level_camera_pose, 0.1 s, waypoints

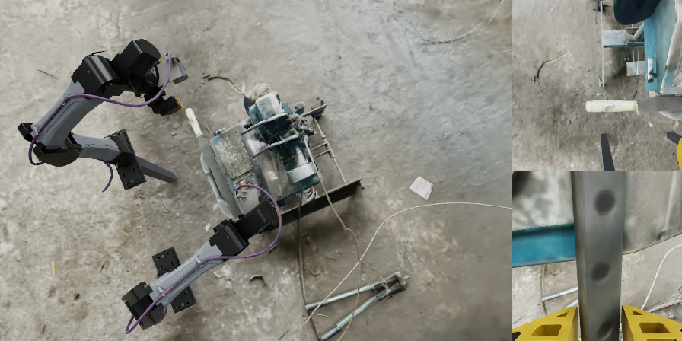R 39 1068 -11, 45 86 24, 83 -50 24, 21. L -235 931 339, 44 88 18, 40 -1 -92, 93. Camera 1962, 0 99 12, 100 0 0
R510767247545586524583450524021 L441733335544588518540499408093

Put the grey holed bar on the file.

R509763247547584527582447523000
